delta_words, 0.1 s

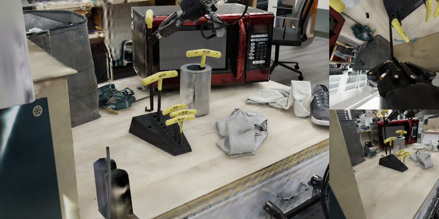R -32 256 1090, -78 63 -2, 2 -1 -100, 12. Camera 533, 0 40 92, 100 0 0

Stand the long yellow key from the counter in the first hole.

R right 10 down 1 near 14 tipaway 0 close 12
